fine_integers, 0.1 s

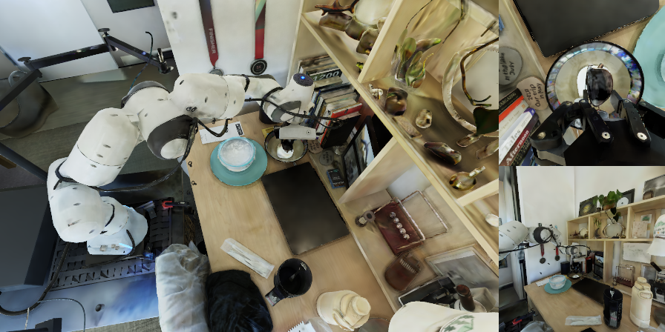R 696 259 99, 0 1 -100, -98 20 1, 43. Camera 415 -328 954, 9 50 -86, 98 -18 0
69629,25882,9871,-19842,24334,136,4287

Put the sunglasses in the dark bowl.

69803,25750,8255,-19751,24336,117,275
